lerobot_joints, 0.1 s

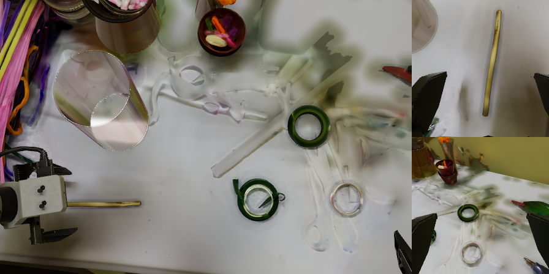R joints 14 -16 -72 -41 23 49 79, 164 -277 221, 89 35 -29, 36 -93 -3, 82. L joints 0 62 3 -4 -8 5 -73, 191 207 61, 9 -60 -80, -99 -17 2, 82. Camera 166 15 864, 16 -2 -99, 2 -100 2
{"right_j1.pos": 13.7, "right_j2.pos": -15.5, "right_j3.pos": -71.9, "right_j4.pos": -40.8, "right_j5.pos": 23.5, "right_j6.pos": 48.6, "right_j7.pos": 78.6, "right_grip.pos": 100, "left_j1.pos": 0.4, "left_j2.pos": 62.4, "left_j3.pos": 3.0, "left_j4.pos": -3.8, "left_j5.pos": -7.8, "left_j6.pos": 5.4, "left_j7.pos": -73.1, "left_grip.pos": 100}

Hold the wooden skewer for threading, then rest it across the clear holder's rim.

{"right_j1.pos": 13.7, "right_j2.pos": -15.5, "right_j3.pos": -71.9, "right_j4.pos": -40.8, "right_j5.pos": 23.5, "right_j6.pos": 48.6, "right_j7.pos": 78.6, "right_grip.pos": 100, "left_j1.pos": 0.4, "left_j2.pos": 61.9, "left_j3.pos": 1.7, "left_j4.pos": -2.9, "left_j5.pos": -7.0, "left_j6.pos": 3.1, "left_j7.pos": -72.5, "left_grip.pos": 100}
